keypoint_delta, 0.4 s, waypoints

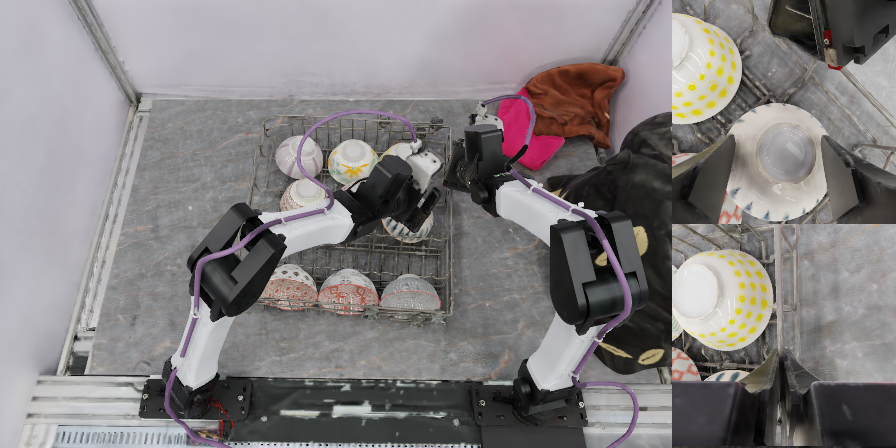R 230 886 601, -9 65 75, 96 26 -11, 5. L 150 889 534, 64 54 56, 66 -1 -75, 70. Camera 978, -2 88 48, 100 2 0

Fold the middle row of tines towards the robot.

R500498502505497503495495505 L498499497499510490493510498
